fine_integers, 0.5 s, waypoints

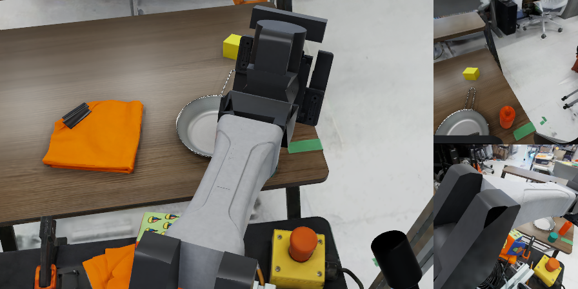R 553 -222 163, 79 -32 -52, -38 -92 0, 74. Camera 5 -72 819, 58 -6 -81, -10 -100 0
55302,-22228,16291,25386,-5065,14212,7354

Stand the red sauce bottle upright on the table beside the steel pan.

55328,-22246,15863,25445,-5079,14120,7338
